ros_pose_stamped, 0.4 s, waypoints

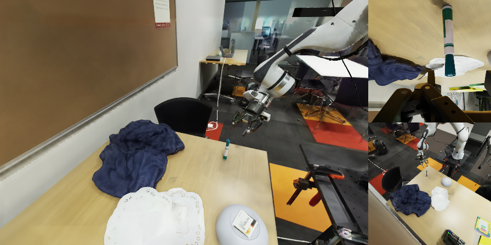R 456 -295 152, 43 66 -62, -84 54 0, 61. Camera 513 365 604, 27 -79 -55, -95 -32 -1
pose: {position: {x: 0.4563, y: -0.2946, z: 0.1523}, orientation: {x: -0.429, y: 0.789, z: 0.210, w: 0.385}}
gripper: {position: 0.0606}

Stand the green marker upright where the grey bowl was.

pose: {position: {x: 0.4580, y: -0.2958, z: 0.1537}, orientation: {x: -0.432, y: 0.789, z: 0.211, w: 0.384}}
gripper: {position: 0.0604}
